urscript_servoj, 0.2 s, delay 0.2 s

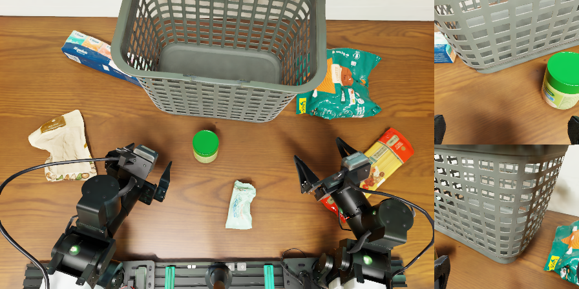R joints -15 23 2 15 -38 -6, 252 -212 183, 92 39 -9, 39 -92 5, 96. L joints -20 35 14 -6 4 9, 253 154 145, 83 -34 -44, -43 -89 -12, 91. Camera 61 29 788, 33 -4 -94, -2 -100 3
servoj([-0.2688, 0.4068, 0.0363, 0.2633, -0.6703, -0.0970]) # right
rq_move(29) # right
servoj([-0.3515, 0.6107, 0.2382, -0.0988, 0.0707, 0.1559]) # left
rq_move(40) # left

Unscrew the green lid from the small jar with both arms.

servoj([-0.2889, 0.8860, 0.1159, 0.5509, -1.1135, -0.2163]) # right
rq_move(30) # right
servoj([-0.4344, 0.9934, 0.5452, -0.2539, 0.1934, 0.2426]) # left
rq_move(42) # left
